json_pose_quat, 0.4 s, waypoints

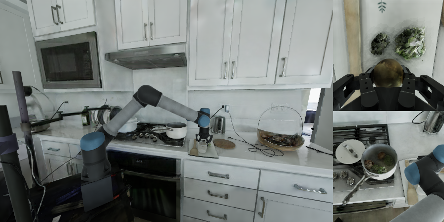R 762 -121 35, 0 0 -100, 72 -69 -1, 42. Camera 64 -729 465, 49 86 -16, 87 -50 -1
{"arm": {"position": [0.762, -0.121, 0.035], "rotation": [0.002, -0.920, -0.391, 0.002], "gripper": 0.042}}

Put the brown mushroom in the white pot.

{"arm": {"position": [0.765, -0.119, 0.056], "rotation": [-0.002, -0.921, -0.388, 0.002]}}
